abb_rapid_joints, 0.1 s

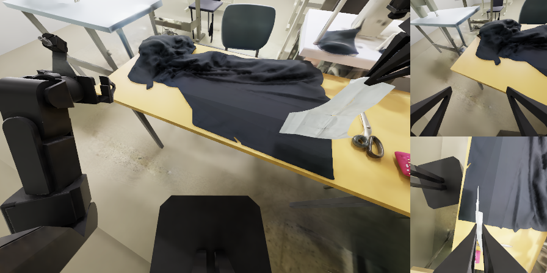R joints -108 73 99 -106 -105 43 85, 449 -307 247, 5 25 -97, 97 -22 -1, 8. L joints 12 -27 13 121 22 -2 -77, 546 361 154, 84 11 -53, 3 -99 -16, 99. Torso joints 140. Base. Camera 218 27 413, 50 0 -87, 0 -100 0
T_ROB_R: MoveAbsJ [-108.2,73.1,98.7,-106.4,-104.8,43.3,85.1], vmax, fine, tool0;
T_ROB_R: g_MoveTo 8.1;
T_ROB_L: MoveAbsJ [11.7,-26.6,13.2,121.0,21.6,-1.8,-77.3], vmax, fine, tool0;
T_ROB_L: g_MoveTo 99.3;
Set_torso [140.0];
Set_base [0.0,0.0,0.0];

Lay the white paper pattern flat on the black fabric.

T_ROB_R: MoveAbsJ [-108.7,69.7,100.3,-107.3,-104.1,45.8,81.1], vmax, fine, tool0;
T_ROB_R: g_MoveTo 0.0;
